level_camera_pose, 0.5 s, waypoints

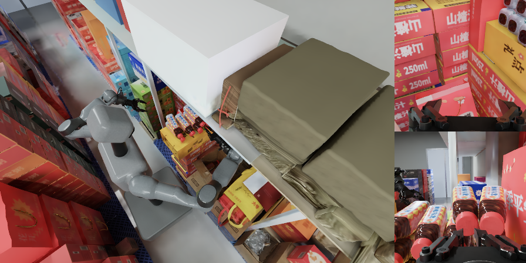R 57 1070 734, -62 11 78, 78 1 62, 19. L -429 1151 995, 80 57 17, 21 -1 -98, 89. Camera 1795, 0 84 55, 100 0 0
R514768433438511578578501562019 L393788499580557517521499402089

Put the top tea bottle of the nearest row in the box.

R512768436438511577578501563018
